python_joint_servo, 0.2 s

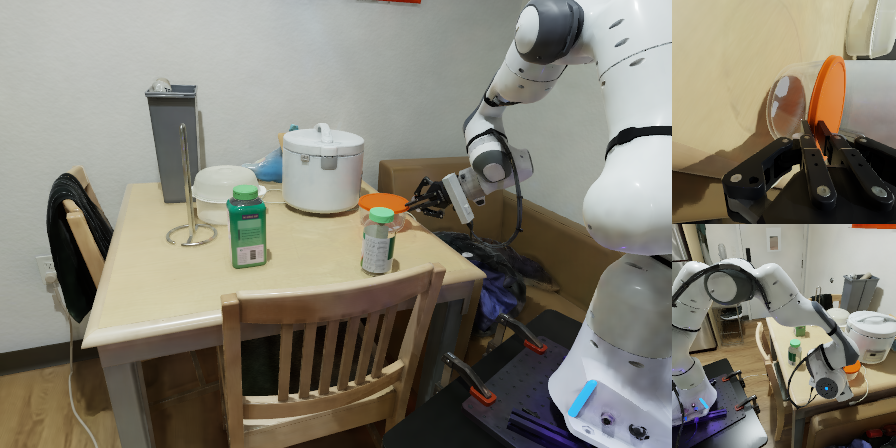R joints -27 35 -10 -112 98 129 -51, 623 -281 83, 77 35 -54, 49 23 84, 13. Camera -59 642 516, 67 -62 -41, -66 -75 6
arm.servo_j([-0.465, 0.619, -0.183, -1.956, 1.713, 2.245, -0.894])
arm.gripper.move(0.013)

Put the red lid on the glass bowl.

arm.servo_j([-0.474, 0.642, -0.178, -1.938, 1.713, 2.236, -0.900])
arm.gripper.move(0.000)
